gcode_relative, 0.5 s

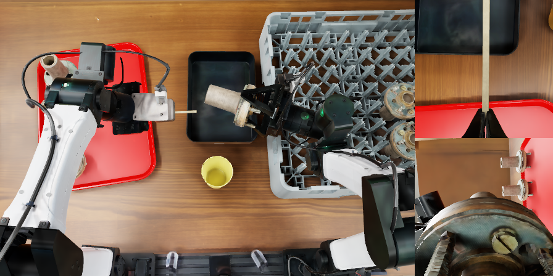R 335 -60 212, 33 94 -1, -4 0 -100, 93. L 328 145 192, 22 -45 -87, -97 -1 -24, 4. Camera 42 30 909, 30 -1 -95, -3 -100 0

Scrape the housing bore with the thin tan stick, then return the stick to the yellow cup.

T1 G91 G1 X0.0 Y0.0 Z0.0 A0.0 B0.0 C0.0 S52.5
T2 G91 G1 X-41.9 Y-22.3 Z-17.3 A-2.0 B3.3 C12.2 S0.0
